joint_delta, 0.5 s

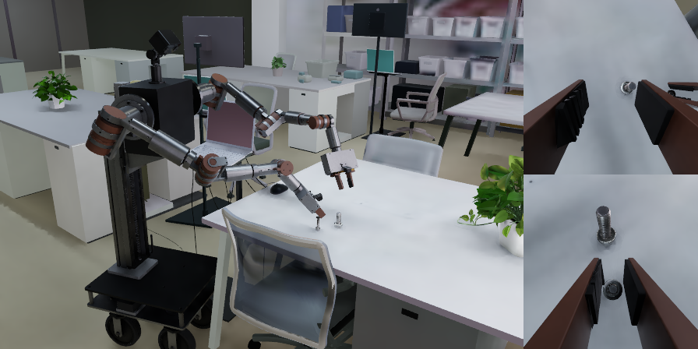R joints -31 93 41 -41 28 49 19, 669 21 80, 57 33 -75, 50 -86 0, 19. L joints -152 -94 125 -40 -33 66 4, 749 125 173, 37 -33 -87, -67 -75 0, 44. Camera 1027 -1680 875, -32 88 -34, 94 34 0

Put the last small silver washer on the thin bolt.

R500503501509502496495497 L500500500500500500500499
